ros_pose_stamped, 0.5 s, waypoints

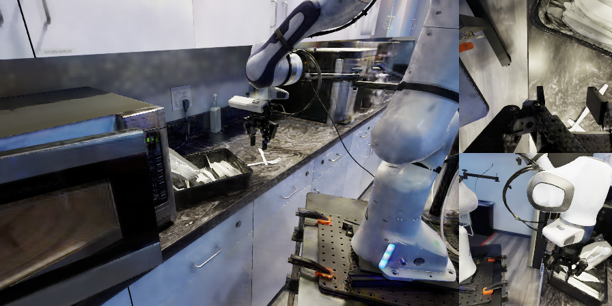R 381 -252 133, 1 6 -100, 89 -45 -2, 49. Camera 232 618 497, 26 -87 -41, -96 -28 -1
pose: {position: {x: 0.3808, y: -0.2524, z: 0.1331}, orientation: {x: -0.852, y: -0.523, z: -0.022, w: 0.024}}
gripper: {position: 0.0490}

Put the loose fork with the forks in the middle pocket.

pose: {position: {x: 0.3999, y: -0.3627, z: 0.0439}, orientation: {x: -0.964, y: -0.266, z: -0.002, w: 0.000}}
